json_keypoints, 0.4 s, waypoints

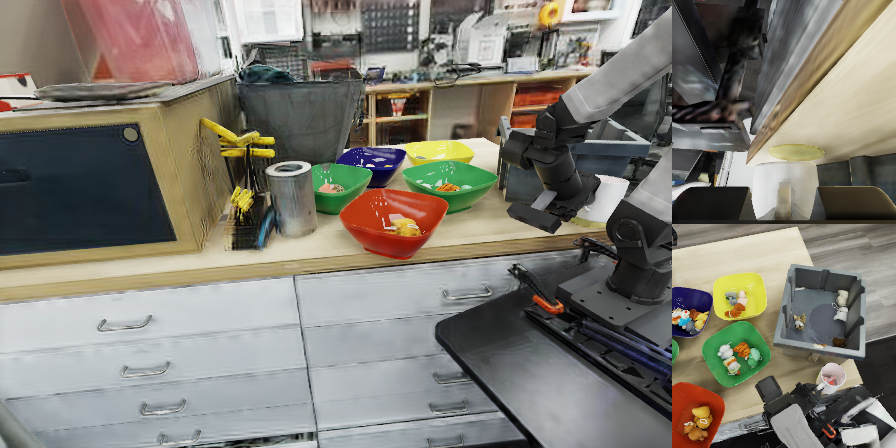R 181 -156 77, -3 -64 -77, 100 2 -5, 10. Camera -182 564 386, 82 -33 -48, -41 -91 -6
{"arm": {"points": [183.9, -79.5, 169.2, 165.9, -156.4, 77.6, 195.5, -155.8, 76.2]}}

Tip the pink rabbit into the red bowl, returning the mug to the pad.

{"arm": {"points": [186.2, -77.0, 185.7, 176.7, -160.0, 99.0, 196.7, -159.6, 98.7]}}
